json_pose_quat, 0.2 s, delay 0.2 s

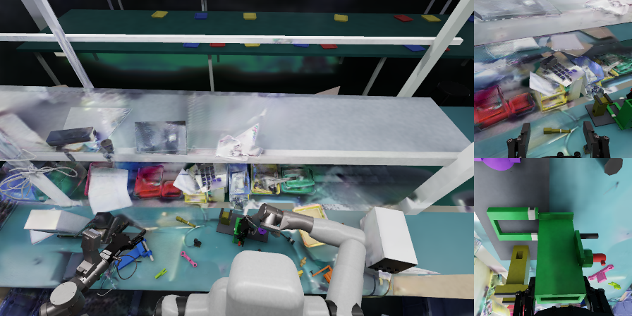R 364 47 127, 9 48 -87, -98 18 0, 57. L 261 436 386, 89 -37 -28, -38 -93 3, 70. Camera -52 57 1192, 63 0 -77, 2 -100 1
{"right": {"position": [0.364, 0.047, 0.127], "rotation": [0.196, -0.618, 0.744, 0.163], "gripper": 0.057}, "left": {"position": [0.261, 0.436, 0.386], "rotation": [0.126, 0.787, -0.146, 0.586], "gripper": 0.070}}

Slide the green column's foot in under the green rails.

{"right": {"position": [0.376, 0.042, 0.126], "rotation": [0.198, -0.615, 0.746, 0.159], "gripper": 0.016}}
